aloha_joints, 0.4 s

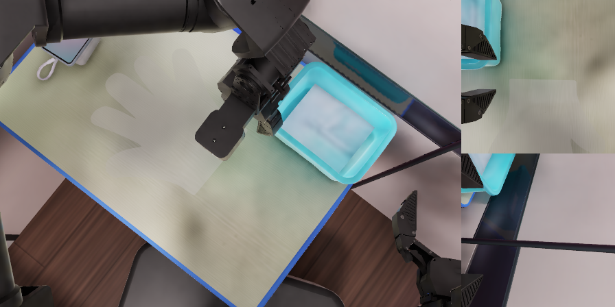R joints 50 -10 -6 -146 -9 16 3, 372 -241 157, 95 12 -27, 14 -99 3, 108. L joints 68 153 61 -91 -7 -48 -61, 393 90 154, -1 -2 -100, 36 93 -2, 43. Camera 189 60 939, 17 5 -98, 30 -95 0
[1.195, 2.670, 1.056, -1.595, -0.118, -0.844, -1.064, 0.40, 0.877, -0.167, -0.110, -2.555, -0.156, 0.280, 0.053, 1.00]

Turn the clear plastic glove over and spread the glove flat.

[1.276, 2.537, 0.995, -1.871, -0.302, -0.636, -1.027, 0.33, 0.877, -0.167, -0.110, -2.555, -0.156, 0.280, 0.053, 1.00]
